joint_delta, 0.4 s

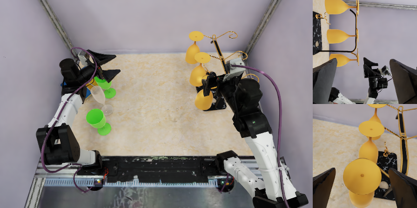R joints 15 46 60 -21 0 -1, 290 -228 351, 95 27 -14, 27 -96 0, 86. L joints 7 81 59 19 53 -89, 393 196 325, 69 -72 -3, 5 0 100, 86. Camera -162 -15 954, 48 3 -87, 1 -100 -3

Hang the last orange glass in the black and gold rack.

R502470537424502499501 L500500500500500500501
